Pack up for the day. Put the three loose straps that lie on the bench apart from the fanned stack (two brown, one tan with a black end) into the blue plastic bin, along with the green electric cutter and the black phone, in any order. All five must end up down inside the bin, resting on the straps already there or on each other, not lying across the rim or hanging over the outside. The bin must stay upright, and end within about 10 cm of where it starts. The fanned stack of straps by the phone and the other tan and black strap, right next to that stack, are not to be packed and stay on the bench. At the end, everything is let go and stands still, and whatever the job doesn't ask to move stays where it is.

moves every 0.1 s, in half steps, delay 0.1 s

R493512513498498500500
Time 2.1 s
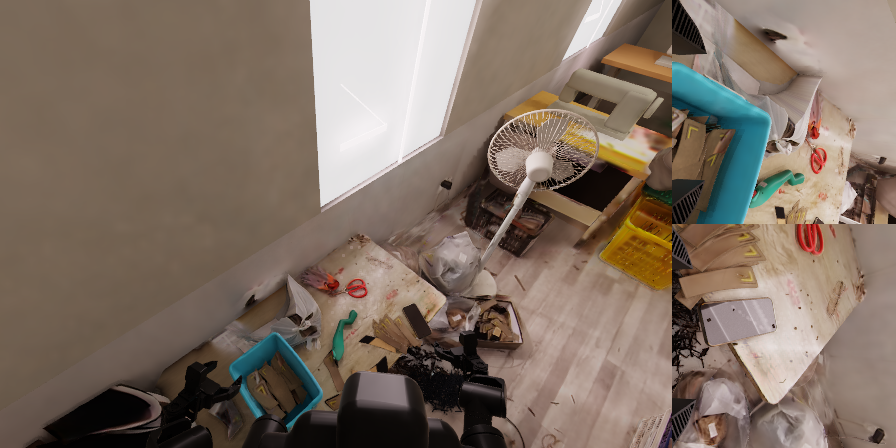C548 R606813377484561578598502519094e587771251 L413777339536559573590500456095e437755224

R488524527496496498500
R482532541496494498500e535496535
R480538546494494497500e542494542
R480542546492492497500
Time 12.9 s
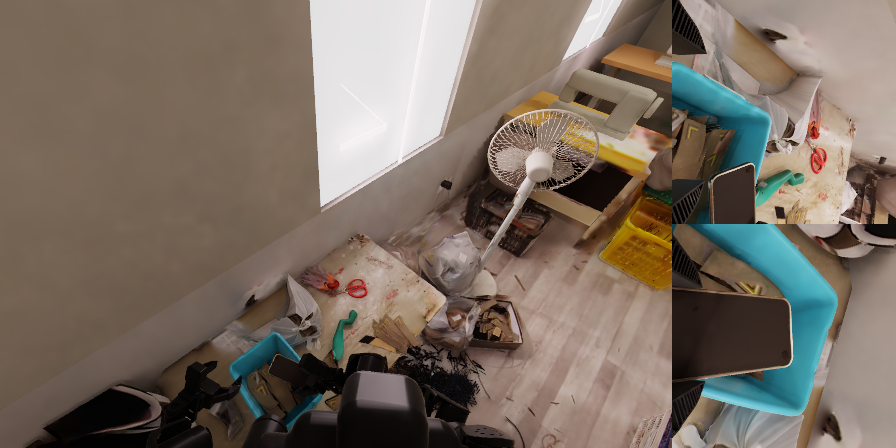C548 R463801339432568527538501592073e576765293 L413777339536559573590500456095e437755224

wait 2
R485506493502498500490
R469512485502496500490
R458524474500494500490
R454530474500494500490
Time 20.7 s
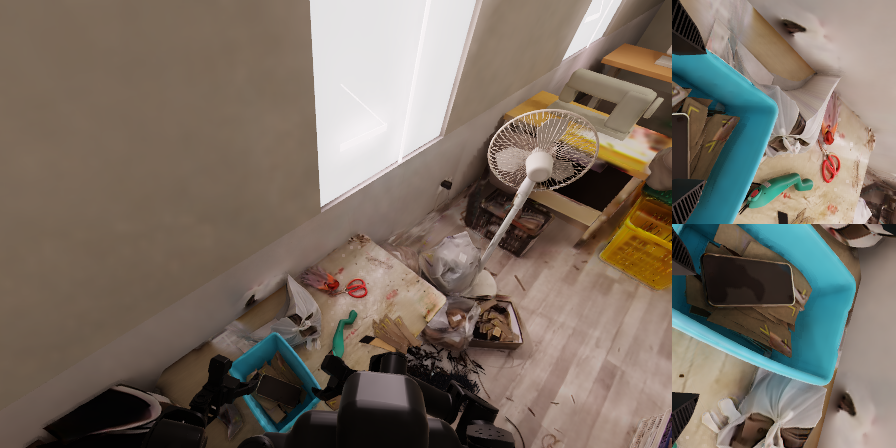C548 R481800339434569531542500591088e595762293 L425782341527567569594498465093e406713218

R526496504500502502500 L534506505494498499500
R524496506500504500500 L530506507496498500500
R522496502 L530506505496496500500
R526496502500502500500 L532508505494496499500
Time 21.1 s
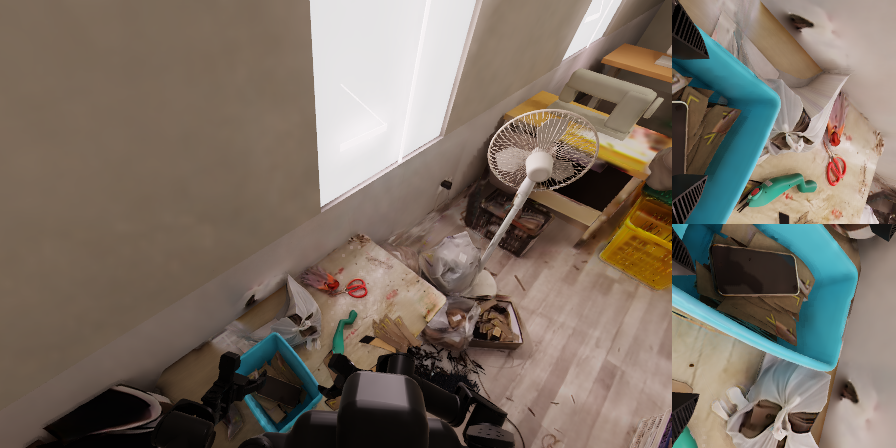C548 R487800340435568533544500590088e600761291 L430784342524570568595497469090e404716221

R528498504500504502500 L534508505494496499500
R526496504 L534506507494496499500
R522496502500502500500 L530506505
R524496504500504500500 L530506507496498502495
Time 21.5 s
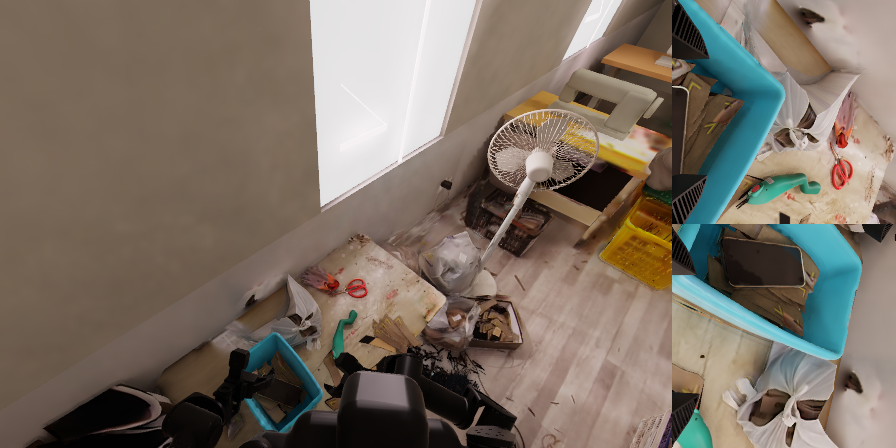C548 R492800341435568534546500589088e605760289 L436786343522573565596495473090e401719225

R526496502 L530508505494496501495
R528498504500504500500 L536504507496498500500
R526496504 L532508505494496499500
R522496502500504502500 L530508505494496499500e481504534
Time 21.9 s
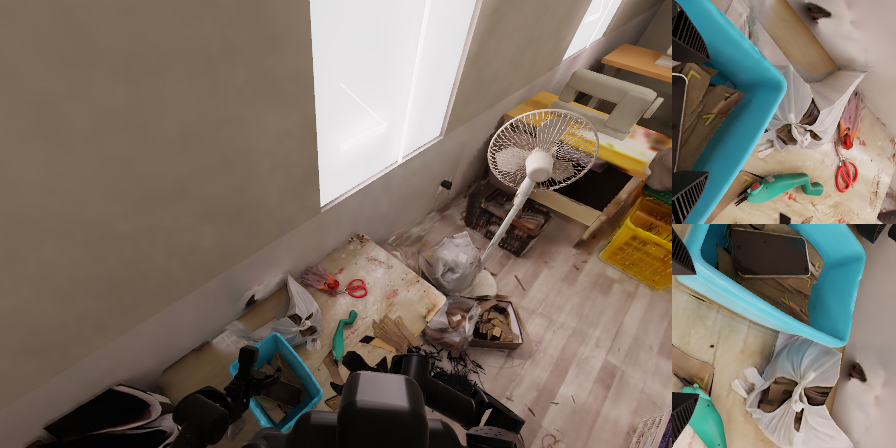C548 R498799343436568536548499588088e609758287 L441788344519575563597495477085e399722231

R524496504e514500481 L528506506496498502500e481502536
R524496504500502502500 L528510504494496501500
R528496504500504500500 L530510505494496499500
R528496504 L532508507496496500500
